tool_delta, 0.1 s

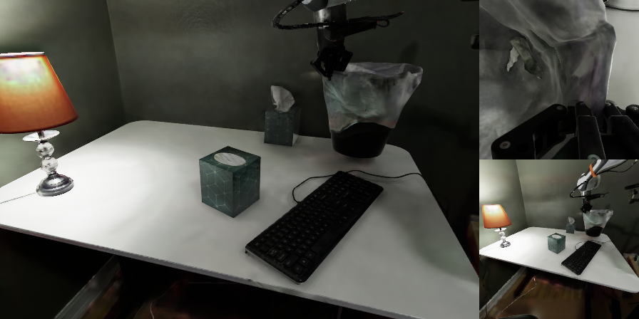R 285 184 920, 20 98 4, -94 20 -28, 7. Camera 451, 0 43 90, 100 0 0

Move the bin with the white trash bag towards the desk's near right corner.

R507470506500500500493
